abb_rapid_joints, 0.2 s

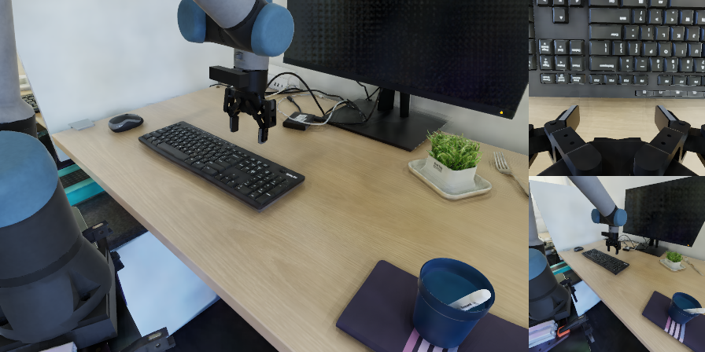R joints -160 -75 118 -126 -90 174, 396 281 53, -11 -4 -99, -43 90 1, 85. Camera 163 -413 407, 31 78 -54, 93 -38 -2
MoveAbsJ [-160.5,-75.2,118.1,-126.5,-90.3,173.8], vmax, fine, tool0;
g_MoveTo 84.6;

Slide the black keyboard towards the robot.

MoveAbsJ [-160.6,-81.4,118.8,-121.4,-90.4,173.4], vmax, fine, tool0;
g_MoveTo 84.8;
